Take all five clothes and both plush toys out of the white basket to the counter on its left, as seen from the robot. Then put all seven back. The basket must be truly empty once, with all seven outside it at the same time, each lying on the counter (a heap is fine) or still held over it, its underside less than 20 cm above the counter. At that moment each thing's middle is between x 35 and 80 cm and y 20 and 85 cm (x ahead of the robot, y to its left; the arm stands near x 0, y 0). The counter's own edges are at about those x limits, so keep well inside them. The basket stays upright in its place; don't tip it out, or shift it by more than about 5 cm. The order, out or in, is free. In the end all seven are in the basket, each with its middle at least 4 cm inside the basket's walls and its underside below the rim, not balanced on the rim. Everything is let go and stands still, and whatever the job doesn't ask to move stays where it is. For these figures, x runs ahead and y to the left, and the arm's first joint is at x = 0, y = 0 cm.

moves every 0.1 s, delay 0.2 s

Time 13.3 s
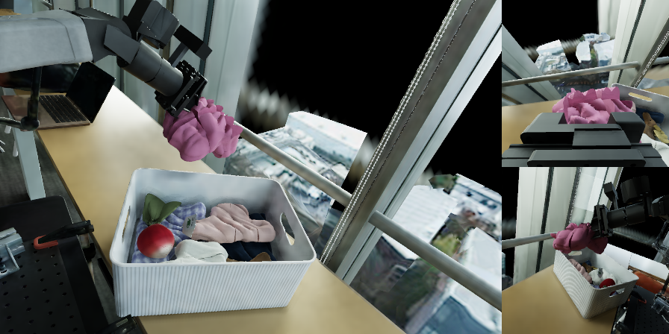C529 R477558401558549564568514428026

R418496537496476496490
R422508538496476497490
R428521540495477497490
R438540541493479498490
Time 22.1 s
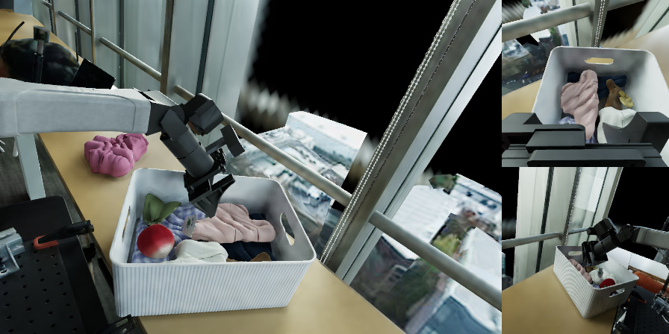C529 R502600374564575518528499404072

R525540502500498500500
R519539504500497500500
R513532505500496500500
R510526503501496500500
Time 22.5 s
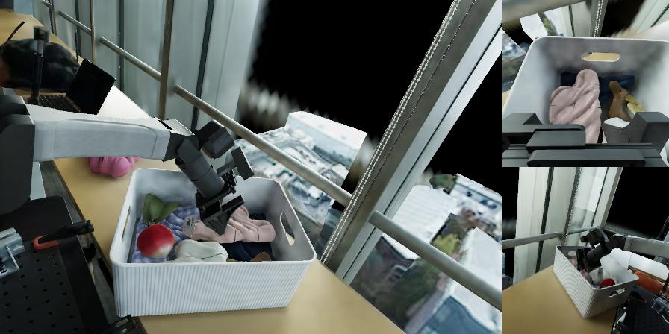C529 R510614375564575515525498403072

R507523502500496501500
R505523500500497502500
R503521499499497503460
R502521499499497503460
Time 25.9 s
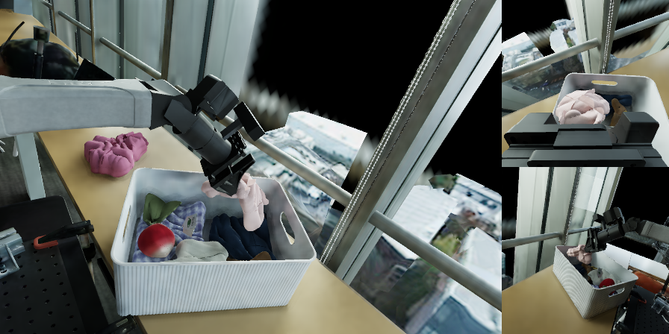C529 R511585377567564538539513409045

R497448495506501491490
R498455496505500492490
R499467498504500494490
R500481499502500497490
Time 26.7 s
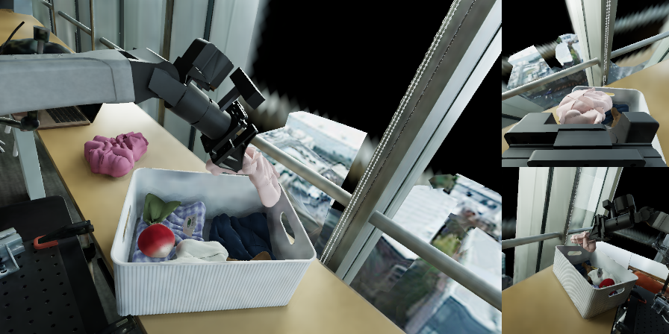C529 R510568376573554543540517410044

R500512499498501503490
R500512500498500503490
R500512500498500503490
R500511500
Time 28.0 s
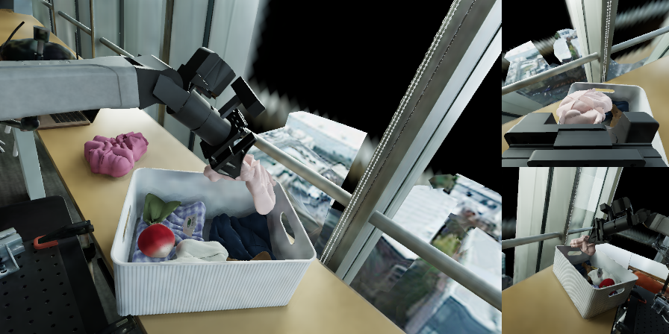C529 R510573376571557541540515410044

R500494500
R494490505501498498490
R488485510501496497490
R472476522502491496490
R458467531502487494490
R438461545501481493490
R424456553501476493490
R417464555500474494490
R417476552498473495490
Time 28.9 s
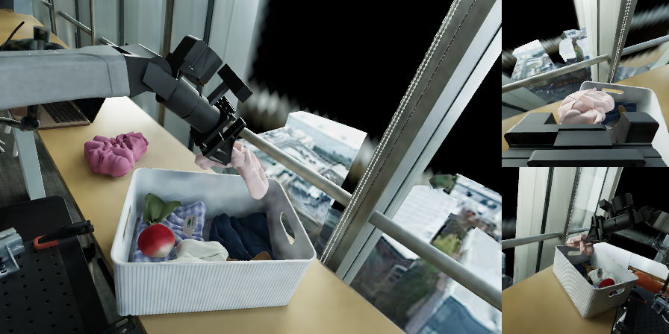C529 R498566387567554551552514416044

R421488549497474496490
R424496548497474496490
R432513548495476497490
R440529550494477498490
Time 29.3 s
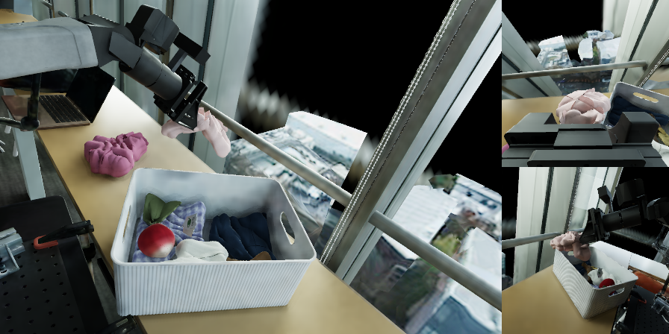C529 R473562406553552566574510433044

R458553548492480499490
R474575549490483499490
R487589547490485499490
R491592544491487499490
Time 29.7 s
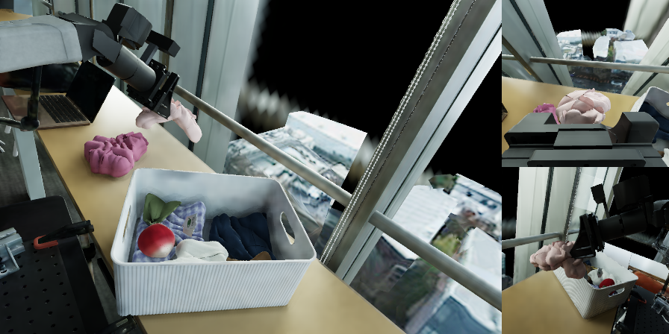C529 R458569418541555573585506448044

R494584538494489499490
R495575535497490498490
R492567531499491499490
R491563528499492499490
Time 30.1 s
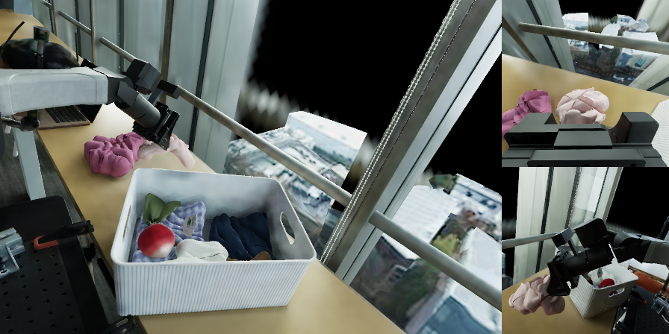C529 R457601429533565568590501456044

R492560522500494500490
R493559518500495500490
R493547514501496499490
R493539511501496499490
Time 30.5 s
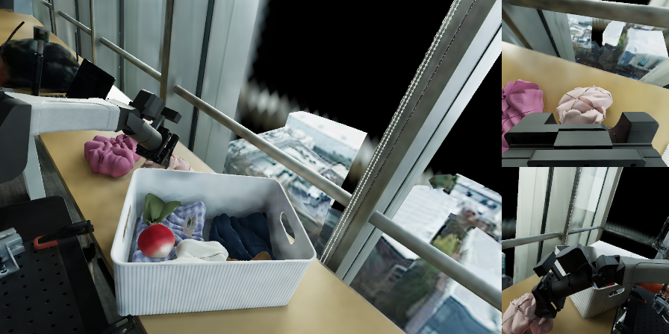C529 R457619434530567568591501459044

R491530508500497500530
R491526506499497500530
R490527502497497501529
R489527500496497501509
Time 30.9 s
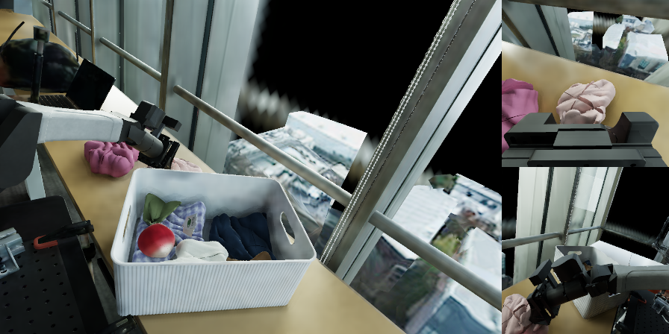C529 R458622436531564571592501460065

R489526499496497501500
R488525500496497501500
R488526499496497501500
R489526498495497502500
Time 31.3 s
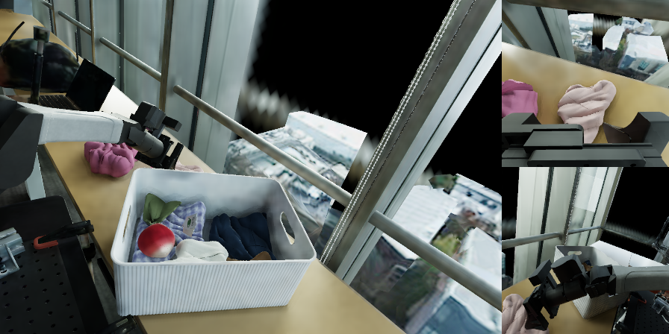C529 R458622437531563571592500460074

R491522497496498502500
R495513497497499502500
R497504498
R498500499
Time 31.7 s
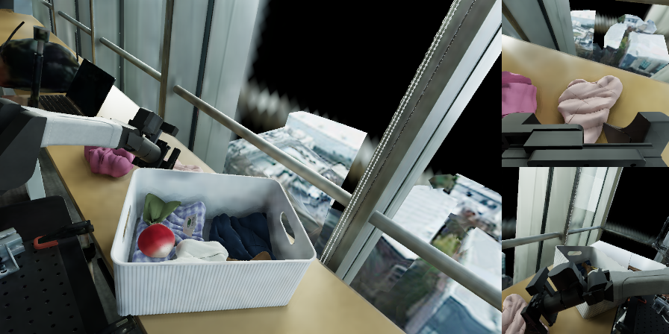C529 R456628437529566570592500462074

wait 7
R498491497
R497481494
R496460489
R494439483
R496413475502504503500
R501389473507508503500
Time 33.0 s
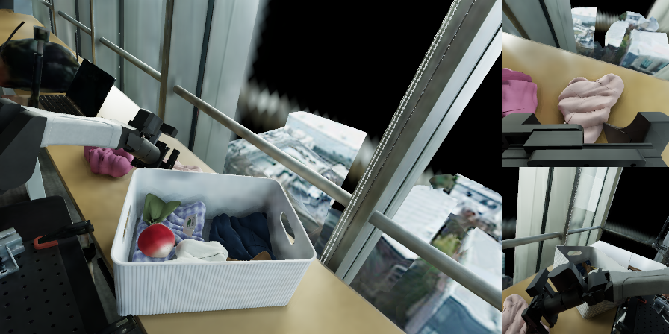C529 R454628434526569567593501463074

R509375470513514505500
R514372466516519507500
R523388450513525511500
R530406434509529514500
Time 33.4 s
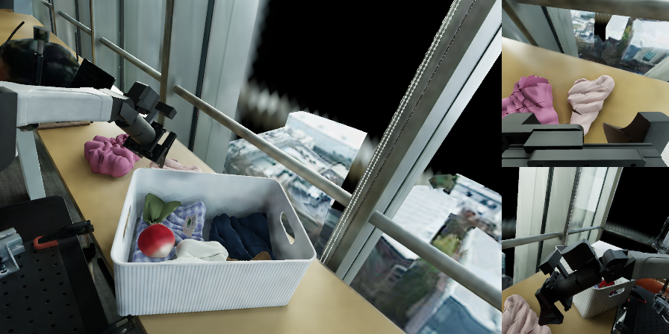C529 R451608428526570566591506459074

R532436417502533518500
R531457408496534520500
R527472403493535522500
R524482401491536522500
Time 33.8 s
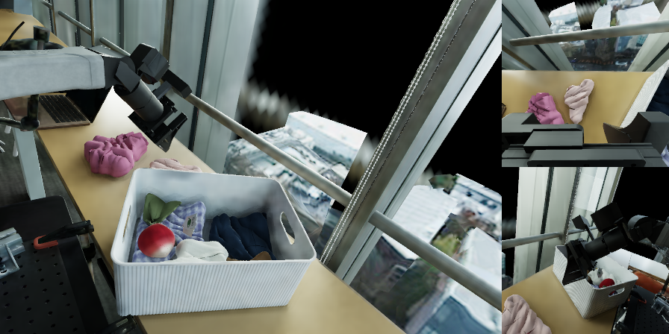C529 R460585411533571562575520437074

R521483401492538521500
R520481402493539519500
R518482406494540517500
R517487410493540516500
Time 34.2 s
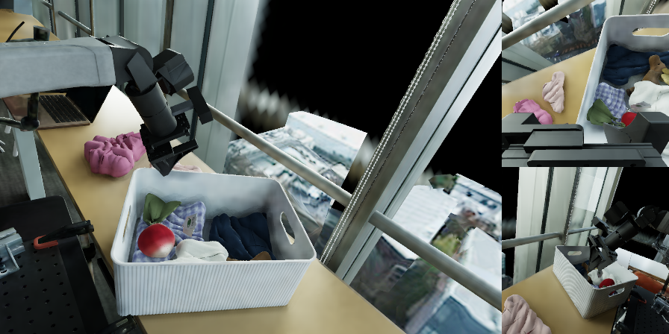C529 R471584379531587538538525411074

R512501428492536516500
R508514444490531515500
R504516465492523511500
R504519480492516508500
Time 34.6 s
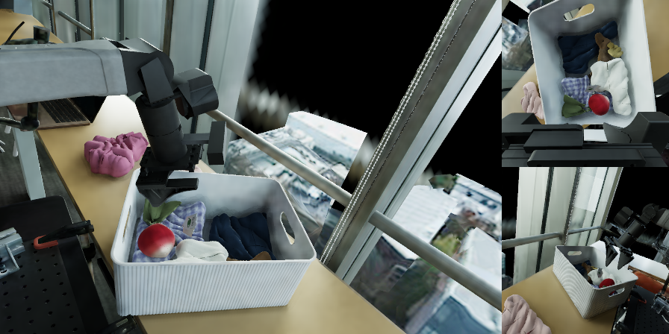C529 R476585357524595522504521402074

R506513489494511503500
R508505491496508499500
R510496493498506495500
R511492493499505494500
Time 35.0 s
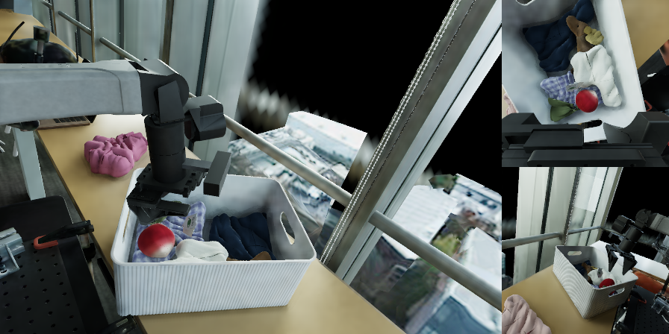C529 R474592352514598512489514402074

R511492493499504494500
R511492493499504494500
R509492495499503494500
R508492496500503495500
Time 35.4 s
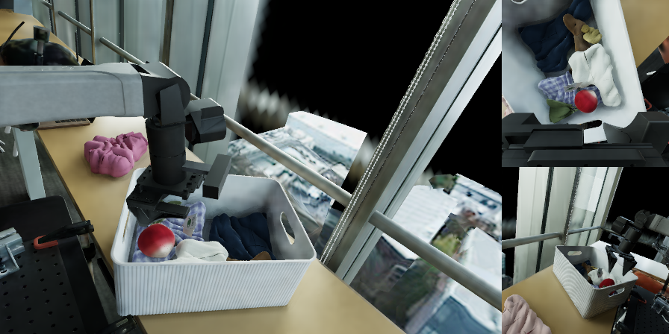C529 R474592352514598511487513402074

R507492497501502495500
R505492499502501496500
R504492501502500497500
R502493502502500497500
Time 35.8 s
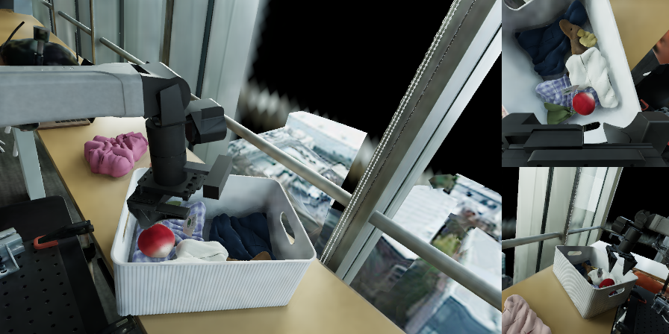C529 R476592350516598508485511402074

R501495502
R501496502
R500499502
hold
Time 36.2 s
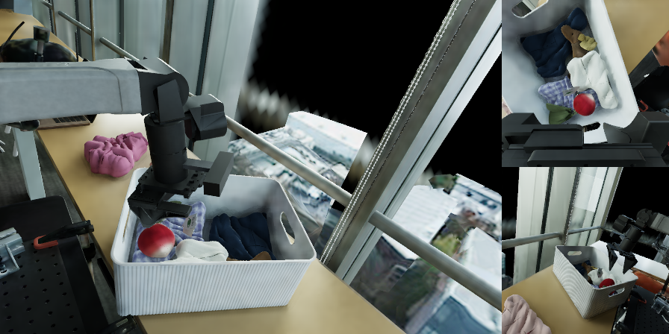C529 R477590350519598509485512402074

R499503501
R499503500
R498503500
R499503500
R498503500
R499503500
R499503500
R499503500
R499503500
R499510505499499502500
R500517510499498503500
R500529512497498505500
R501540515496497506500
R500548513494497508500
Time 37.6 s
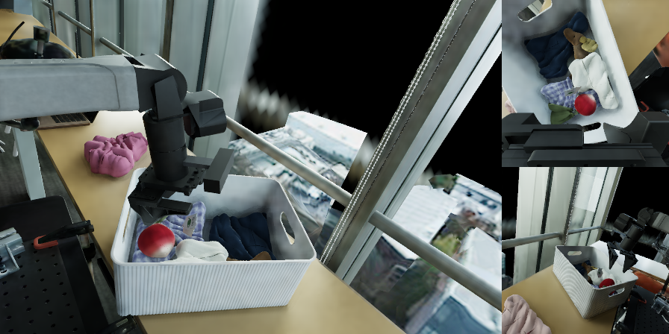C529 R477590351520598510485513402074

R500550510493498509500
R501547505493499509500
R501543502494500508500
R502538502495500506500
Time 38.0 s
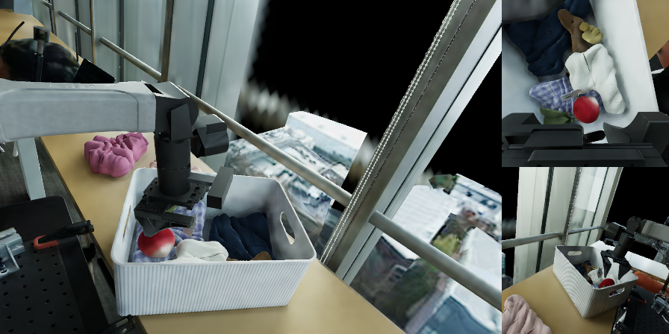C529 R477603353511599504486505401074

R502534501495500505500
R502532501496500504500
R502532500497500503500
R502525501
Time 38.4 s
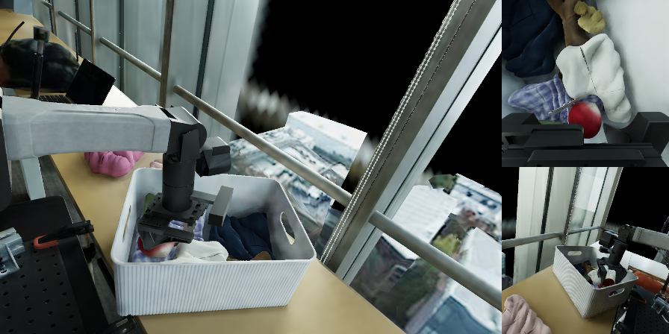C529 R477610353506600500486501401074

R502518501
R502512501
R502511501
R501511500
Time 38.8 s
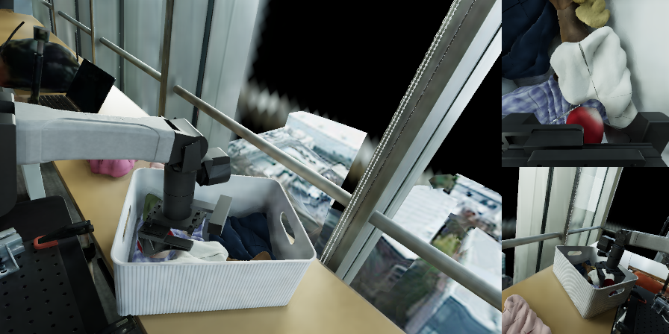C529 R477615353505600499486500401074

R501511500
R500511500
R500510500
R499507499
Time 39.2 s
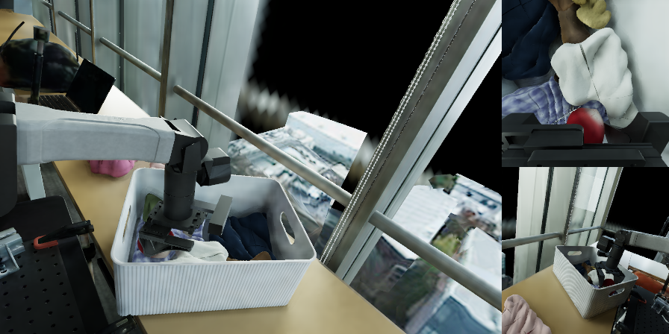C529 R477615354505600499486500401074

R499503500
hold
R499498500
R499498500
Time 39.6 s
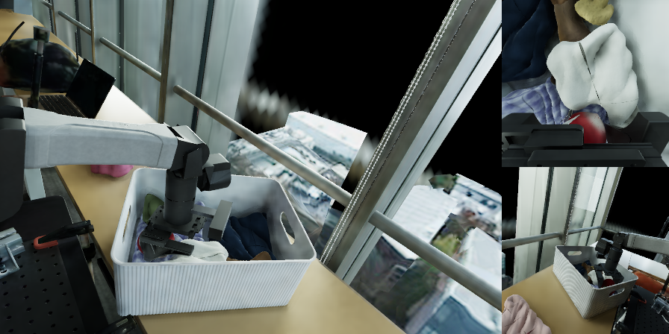C529 R477618353504600498486499401074

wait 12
R499499500500500500460
R499499500500500500460
R499499500500500500460
R500498500500500500460
R500498500500500500460
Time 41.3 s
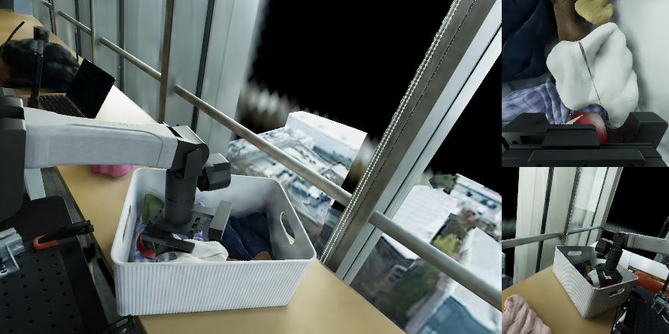C529 R477618353504600498486499401057

R500498500500500500460
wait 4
R500490500
R500482500501500499490
R504463503506500494490
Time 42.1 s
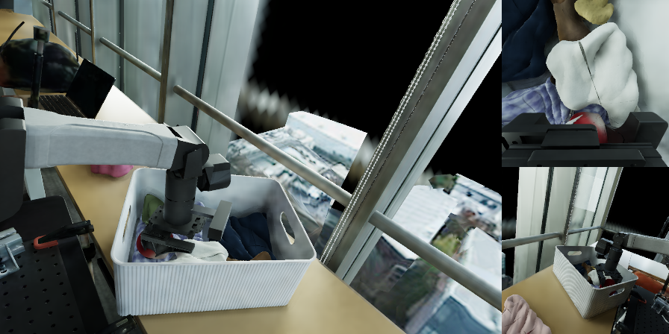C529 R477618353504600498486499401057

R507450505510500489490
R515431512516500482490
R524414518523500475490
R531416522525500472490
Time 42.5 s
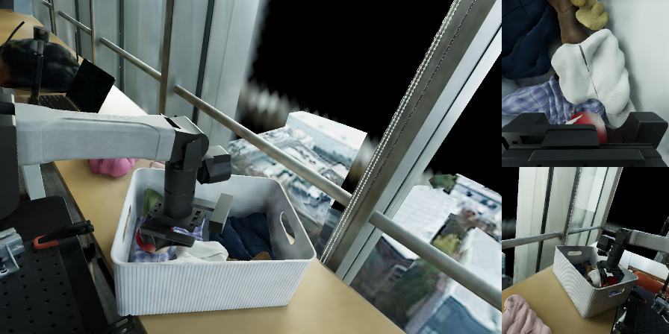C529 R477610353508600501486502401057

R536425525526500472490
R532445524522499478490
R528461521518499484490
R521475515513499489490
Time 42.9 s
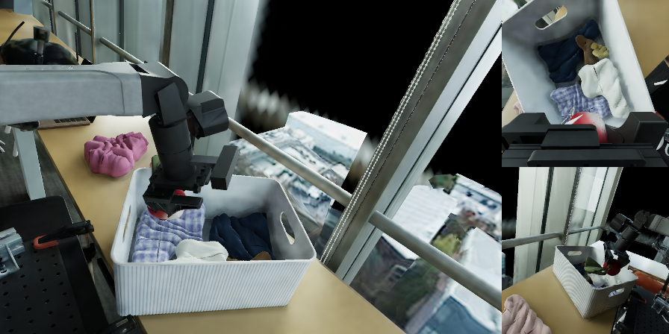C529 R483588358531593519489524403057

R516479510510499492490
R514481508509499493490
R512482506508499494490
R512482506508499494490
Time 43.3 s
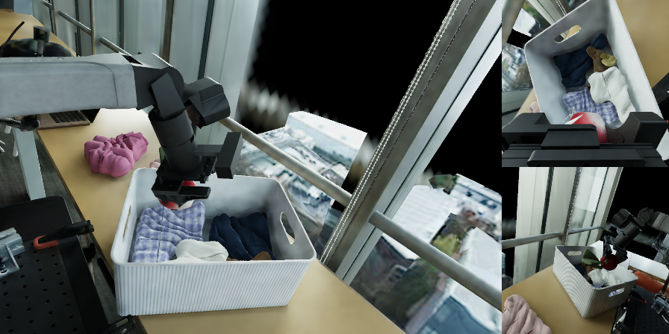C529 R485587361534591523491528405057

R511482505507499494490
R510483504506500495490
R506485503505499495490
R503488503503499497490
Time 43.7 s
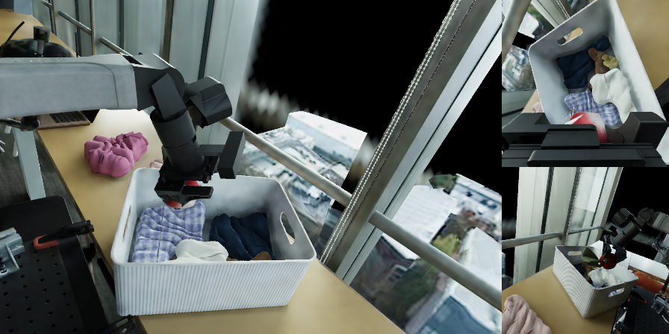C529 R487586361536590526491531405057

R500495502
R498501500
R497505498
R497506498
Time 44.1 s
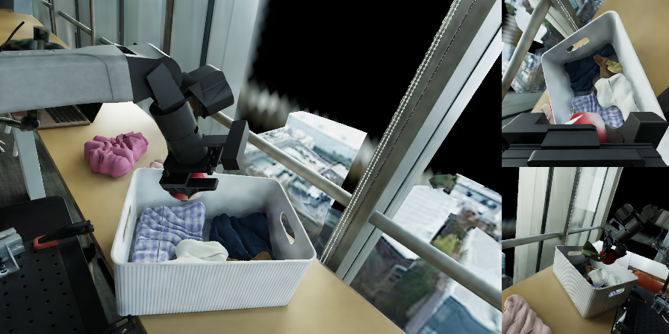C529 R489581363540586531493537407057

R497506498
R497505498
R498505498
R498505498
R498505498
R498505499
R498505499
R498504499
R499504500
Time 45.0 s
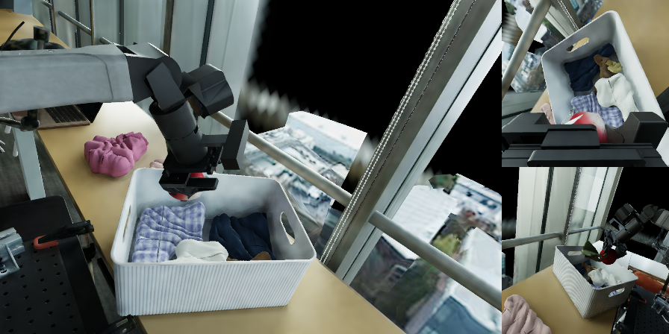C529 R489581362540587531493536407057

R500504500
R500503500
R501503500
R494500506500498500490
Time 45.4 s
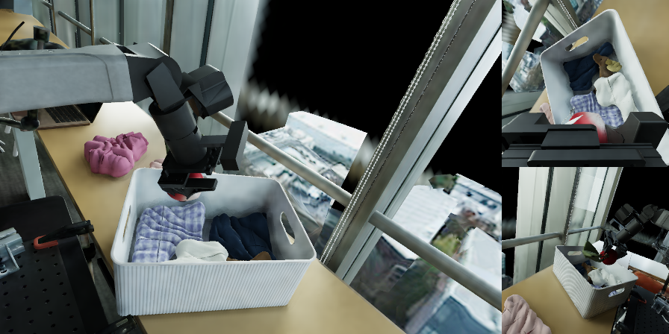C529 R488582362539587530493536407057

R487496512501496499490
R473488524502492498490
R458480537503487497490
R443469550506482494490
R434462555508480493490
R431462556509479492490
